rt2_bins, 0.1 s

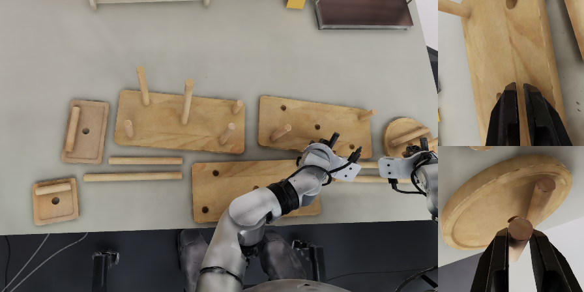R 335 -399 47, 53 -41 -74, 85 33 42, 14. L 351 -172 26, 54 -52 -66, -68 20 -71, 4. Camera 146 204 704, 26 -15 -95, 0 -99 16

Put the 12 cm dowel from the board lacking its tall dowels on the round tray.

0 128 128 128 128 128 128 255 128 128 128 128 128 128 241
